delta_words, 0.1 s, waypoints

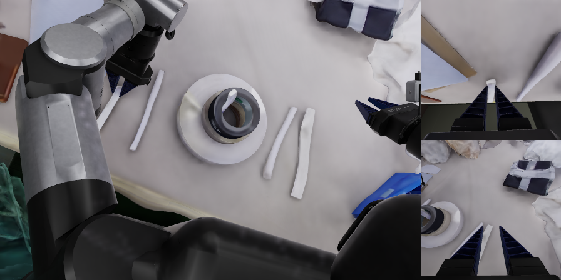R 576 626 208, -18 72 67, 97 0 26, 38. L 7 834 244, -17 91 -38, 91 0 -41, 18. Camera 849, 28 95 15, 96 -29 0

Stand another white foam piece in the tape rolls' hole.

R left 1 tipaway 1 open 1 L up 40 tipaway 0 close 15
